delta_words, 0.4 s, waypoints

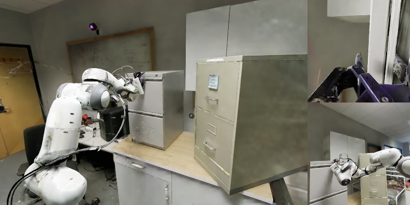R -81 83 1246, 60 -41 69, 22 91 35, 56. Camera 744, -1 24 97, 100 4 0

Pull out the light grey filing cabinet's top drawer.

R left 29 up 20 near 53 tipaway 0 close 1
